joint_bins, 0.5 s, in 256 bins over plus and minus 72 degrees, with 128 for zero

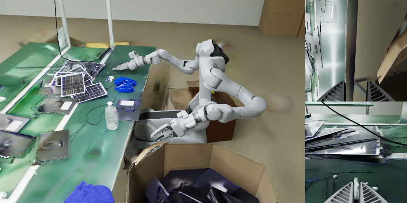R joints -75 -32 -2 -127 60 -56 -41, 684 -270 30, 93 -3 -36, -3 -100 1, 7. L joints 150 4 -83 -144 14 -23 -47, 263 546 59, 85 16 -51, -51 -6 -86, 31. Camera 129 1623 1037, 11 -82 -56, -99 -14 0

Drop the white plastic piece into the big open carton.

136 127 136 123 145 112 126 0 125 134 132 132 124 120 132 69
